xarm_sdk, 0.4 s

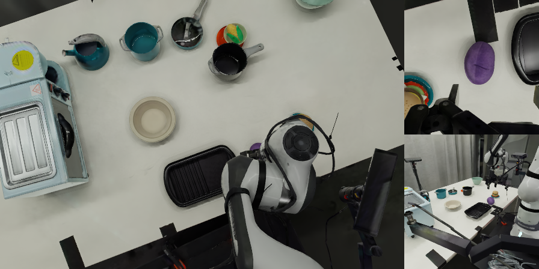R 359 -282 171, 0 1 -100, 32 95 1, 88. Camera 375 -92 1113, 12 -6 -99, -42 -91 0
arm.set_servo_cartesian([358.7, -282.4, 170.9, 179.5, -0.3, 161.0])
arm.set_gripper_position(849)

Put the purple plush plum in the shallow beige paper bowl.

arm.set_servo_cartesian([363.4, -300.7, 113.8, 180.2, -0.2, 153.0])
